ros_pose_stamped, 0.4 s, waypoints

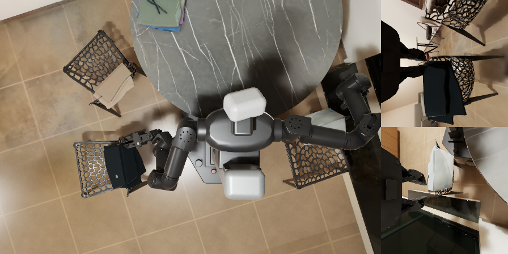R 118 -659 118, -34 -21 -92, 40 -91 6, 37. L -93 614 21, -23 77 -59, -96 -26 3, 10. Camera 37 180 2004, -2 2 -100, 0 -100 -2
right_pose: {position: {x: 0.1176, y: -0.6591, z: 0.1183}, orientation: {x: 0.959, y: 0.195, z: -0.192, w: 0.071}}
right_gripper: {position: 0.0375}
left_pose: {position: {x: -0.0925, y: 0.6143, z: 0.0205}, orientation: {x: -0.704, y: 0.548, z: 0.367, w: 0.263}}
left_gripper: {position: 0.0104}

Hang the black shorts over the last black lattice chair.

right_pose: {position: {x: 0.1176, y: -0.6591, z: 0.1182}, orientation: {x: 0.959, y: 0.195, z: -0.192, w: 0.071}}
right_gripper: {position: 0.0376}
left_pose: {position: {x: -0.0932, y: 0.6141, z: 0.0202}, orientation: {x: -0.703, y: 0.549, z: 0.365, w: 0.267}}
left_gripper: {position: 0.0298}
